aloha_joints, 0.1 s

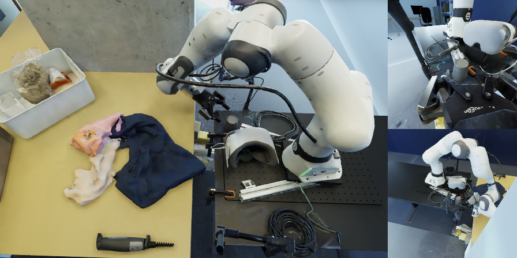R joints -16 52 -17 -98 7 82 -11, 303 -197 59, -81 43 -41, 46 89 1, 80. Camera 394 411 889, 4 -53 -85, -100 -8 0
[-0.276, 0.900, -0.299, -1.706, 0.127, 1.433, -0.192, 0.92]

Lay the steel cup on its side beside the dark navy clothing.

[-0.263, 0.866, -0.298, -1.854, 0.135, 1.562, -0.185, 0.91]
